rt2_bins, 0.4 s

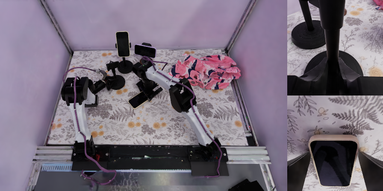R 363 13 18, 10 -13 -99, -80 -61 -1, 86. L 466 208 50, 66 -75 2, -75 -66 -1, 16. Camera -185 -8 955, 50 3 -87, 1 -100 -3

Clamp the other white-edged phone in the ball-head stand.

0 128 128 128 128 128 128 120 128 128 128 128 128 128 255
